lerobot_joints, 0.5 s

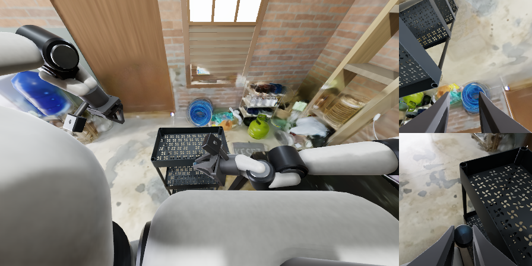R joints -63 65 -103 -145 41 6 10, 260 62 968, 26 84 -48, 95 -30 -1, 18. L joints -73 85 -62 -110 -108 -69 19, 404 356 1032, 19 -7 -98, 36 93 0, 30. Torso joints 600. Base. Camera 64 61 1326, 69 -1 -73, 0 -100 2
{"right_j1.pos": -62.9, "right_j2.pos": 64.9, "right_j3.pos": -103.0, "right_j4.pos": -145.1, "right_j5.pos": 40.9, "right_j6.pos": 6.5, "right_j7.pos": 9.7, "right_grip.pos": 20, "left_j1.pos": -73.0, "left_j2.pos": 85.4, "left_j3.pos": -62.0, "left_j4.pos": -109.6, "left_j5.pos": -107.5, "left_j6.pos": -68.7, "left_j7.pos": 19.2, "left_grip.pos": 34, "t1.pos": 600.0, "forward.pos": 0.0, "left.pos": 0.0, "turn_left.pos": 0.0}

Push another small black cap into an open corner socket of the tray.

{"right_j1.pos": -63.9, "right_j2.pos": 47.4, "right_j3.pos": -95.8, "right_j4.pos": -137.9, "right_j5.pos": 50.7, "right_j6.pos": 12.0, "right_j7.pos": 13.4, "right_grip.pos": 0, "left_j1.pos": -73.0, "left_j2.pos": 85.4, "left_j3.pos": -62.0, "left_j4.pos": -109.6, "left_j5.pos": -107.5, "left_j6.pos": -68.7, "left_j7.pos": 19.2, "left_grip.pos": 35, "t1.pos": 600.0, "forward.pos": 0.0, "left.pos": 0.0, "turn_left.pos": 0.0}
